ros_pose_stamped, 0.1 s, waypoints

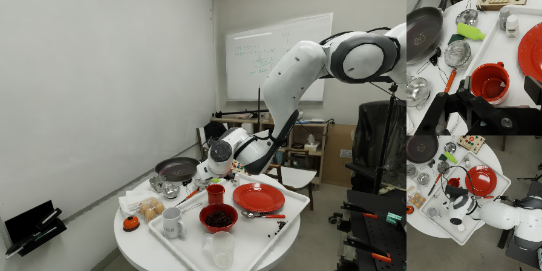R 704 -36 175, 37 -66 -65, -93 -21 -30, 78. Camera 316 720 617, 50 -82 -27, -86 -51 -5
pose: {position: {x: 0.7040, y: -0.0356, z: 0.1753}, orientation: {x: 0.672, y: -0.613, z: 0.394, w: 0.133}}
gripper: {position: 0.0776}

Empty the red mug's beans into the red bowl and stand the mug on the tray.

pose: {position: {x: 0.6779, y: -0.0401, z: 0.1649}, orientation: {x: 0.679, y: -0.615, z: 0.375, w: 0.143}}
gripper: {position: 0.0876}
